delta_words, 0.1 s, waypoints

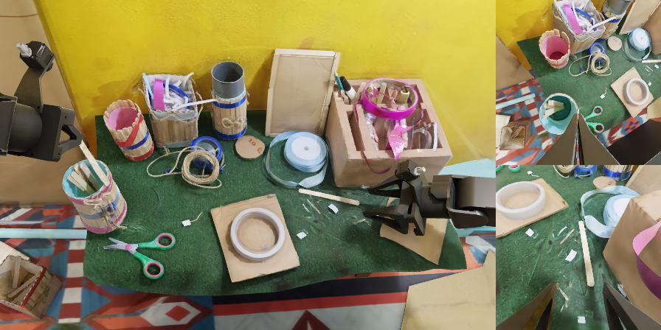R 272 692 370, -77 58 26, 32 -1 95, 49. L -215 502 358, 36 82 45, 92 -23 -31, 0. Camera 738, 5 84 54, 100 -6 0

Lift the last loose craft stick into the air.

R left 4 down 14 away 7 tipaway 0 open 1 L left 6 up 19 near 3 tipaway 4 cw 1 tipleft 4 close 1
